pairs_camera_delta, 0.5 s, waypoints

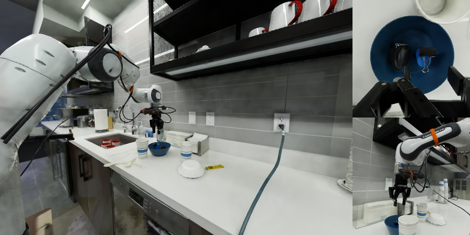R -150 114 870, -1 100 9, -75 -6 66, 54. Camera 359, 0 -100 -9

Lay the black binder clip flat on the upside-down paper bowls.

position x=-14 y=+93 z=+12 rotation rx=+0.2 ry=+3.1 rz=+0.2 grip=+1
